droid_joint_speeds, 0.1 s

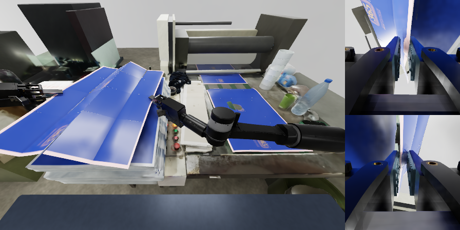R joints -9 64 -108 1 40 -13, 571 99 301, 74 66 -13, 2 17 99, 9. L joints -1 -2 -64 21 -79 14, 586 551 329, 60 -72 -34, 4 45 -89, 9. Torso joints 297. Base. Camera 110 1 647, 71 0 -70, 0 -100 -1

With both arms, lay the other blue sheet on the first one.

[0.06, 0.00, 0.01, 0.07, 0.00, -0.02, 1.00, -0.32, -0.04, -0.17, 0.52, 0.02, -0.19, 1.00, 0.000, 0.000, 0.000, 0.00]
